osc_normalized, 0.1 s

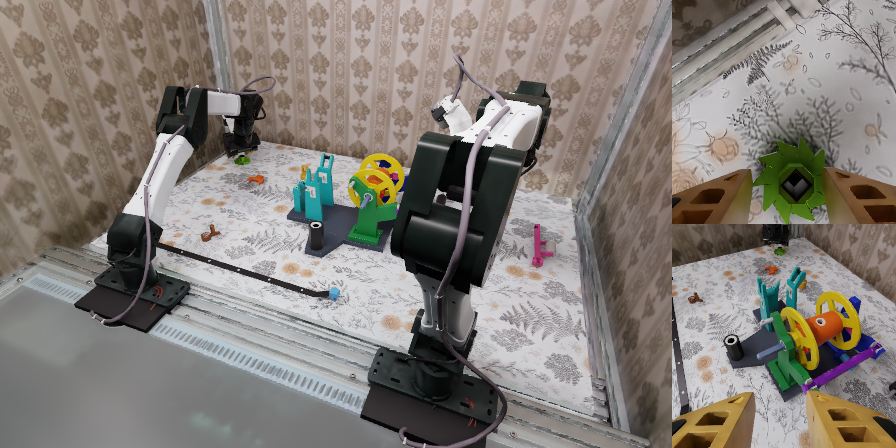R 266 -204 274, 42 79 -45, 89 -46 1, 27. L 587 450 34, 36 46 -81, 81 -59 2, 39. Camera -405 -304 598, 76 31 -58, 38 -92 0

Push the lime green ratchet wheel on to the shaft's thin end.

[0.000, 0.000, 0.000, 0.000, 0.000, 0.000, 0.39, 0.003, 0.004, 0.002, 0.011, -0.008, 0.001, 0.16]
